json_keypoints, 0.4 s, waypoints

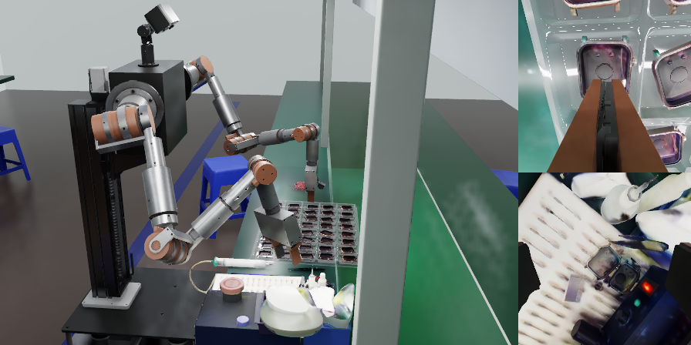R 463 -447 137, 30 2 -95, 61 -77 17, 72. L 523 198 46, 0 -1 -100, -6 -100 1, 0. Camera 517 -1776 874, -10 93 -34, 99 10 0
{"right": {"points": [426.9, -449.5, 251.6, 434.6, -411.6, 129.1, 490.7, -482.7, 145.1]}, "left": {"points": [522.6, 199.3, 166.3, 522.5, 188.5, 46.4, 523.8, 208.4, 46.2]}}

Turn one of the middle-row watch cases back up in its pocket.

{"right": {"points": [425.0, -449.6, 251.7, 432.6, -411.9, 129.1, 488.7, -482.9, 145.1]}, "left": {"points": [529.0, 197.4, 150.3, 528.6, 187.1, 30.3, 530.0, 207.0, 30.3]}}
